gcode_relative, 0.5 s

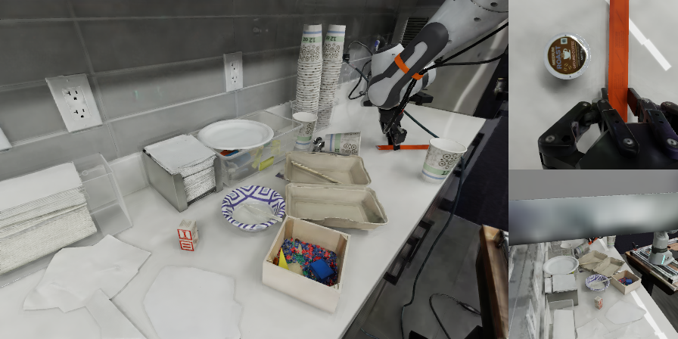R 391 -459 15, -31 -23 -92, -60 80 0, 32. Camera 388 501 432, 45 -71 -54, -84 -54 0

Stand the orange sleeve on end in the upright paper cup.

G91 G1 X0.2 Y-0.2 Z-0.3 A-0.1 B-0.2 C0.0 S0.0
